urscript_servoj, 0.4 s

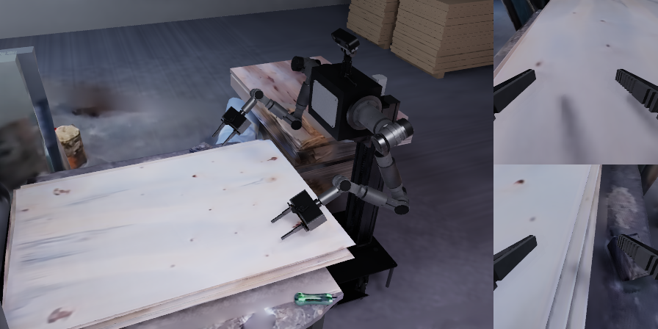R joints 105 -88 -69 -113 23 84 -29, 562 -347 167, 76 16 -63, 23 -97 2, 92. L joints -65 -84 118 -139 34 57 -28, 529 367 160, 88 0 -47, 0 -100 1, 92. Torso joints 653. Base. Camera 1069 1515 1328, -28 -78 -56, -94 33 0
servoj([1.8385, -1.5288, -1.2080, -1.9765, 0.3954, 1.4645, -0.5027]) # right
rq_move(1) # right
servoj([-1.1314, -1.4624, 2.0577, -2.4185, 0.5857, 0.9899, -0.4945]) # left
rq_move(1) # left
set_torso([0.653])
set_base([0.000, 0.000, 0.0000])

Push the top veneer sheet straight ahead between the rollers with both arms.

servoj([1.6149, -1.7900, -1.4902, -2.0178, 0.0181, 1.0600, -0.3022]) # right
rq_move(2) # right
servoj([-1.1190, -1.4624, 2.0438, -2.3856, 0.5884, 0.9447, -0.5076]) # left
rq_move(0) # left
